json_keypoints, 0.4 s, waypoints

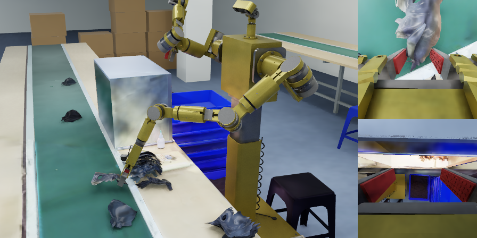R 265 -497 412, 32 2 -95, 3 -100 -1, 83. L 712 190 35, 41 -13 -90, -42 -91 -6, 49. Camera 990 1676 870, -32 -88 -34, -94 34 0
{"right": {"points": [226.5, -498.9, 525.4, 263.0, -445.5, 411.9, 266.0, -548.5, 411.2]}, "left": {"points": [662.8, 204.9, 143.9, 697.5, 158.5, 33.3, 726.4, 220.8, 37.6]}}

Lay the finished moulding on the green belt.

{"left": {"points": [678.7, 195.4, 118.2, 719.7, 162.0, 9.2, 735.3, 190.5, 11.3]}}
